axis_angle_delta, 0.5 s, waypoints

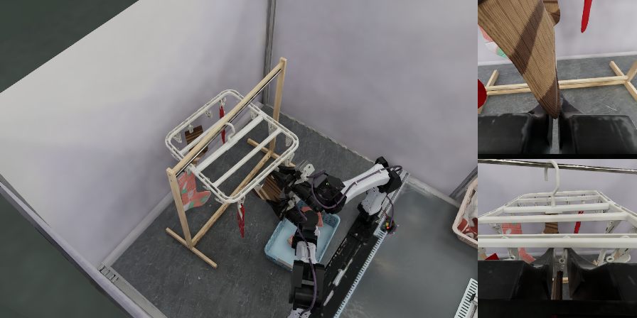R 324 -22 470, 97 -11 22, -13 -99 7, 18. L 332 -35 226, 99 -10 8, -10 -99 -1, 4. Camera 0 612 1563, 33 -45 -83, -80 -59 0

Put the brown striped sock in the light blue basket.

right position: -0.2 0.0 0.5; rotation: 0.22 0.51 0.83 0.2; gripper: 0.0
left position: 0.0 0.0 -0.4; rotation: 0.97 0.08 -0.22 0.1; gripper: 0.0
